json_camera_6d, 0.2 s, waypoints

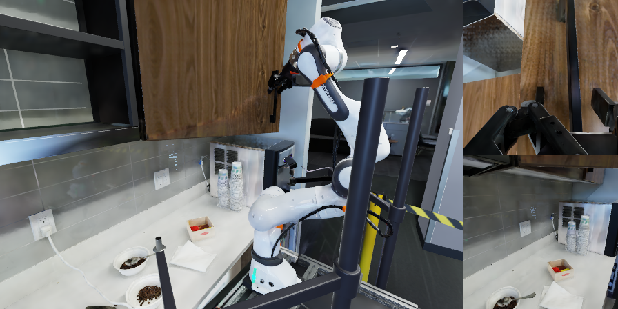R 193 -284 993, -39 42 82, -87 12 -47, 50. Camera 771, 0 -97 -25
{"arm": {"position": [0.193, -0.284, 0.993], "rotation": [0.295, 0.901, -0.319, -0.874, 0.120, -0.471], "gripper": 0.050}}

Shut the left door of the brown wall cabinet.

{"arm": {"position": [0.168, -0.300, 1.051], "rotation": [0.345, 0.898, -0.274, -0.824, 0.150, -0.547], "gripper": 0.050}}
